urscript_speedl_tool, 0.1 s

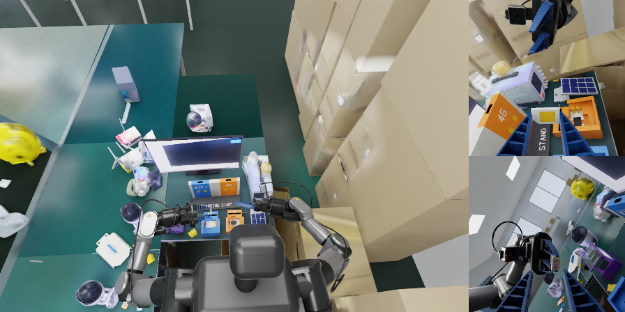R 15 1151 482, -99 -9 10, -3 86 50, 35. L -130 1184 452, 92 28 27, 15 40 -91, 29. Camera 1450, 0 83 55, 100 0 0

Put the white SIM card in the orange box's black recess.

speedl(in_tool([0.000, 0.000, 0.000, 0.00, 0.00, 0.00]), a=5) # right
rq_move(170) # right
speedl(in_tool([0.101, -0.049, 0.238, 0.22, 0.86, 0.21]), a=5) # left
rq_move(191) # left
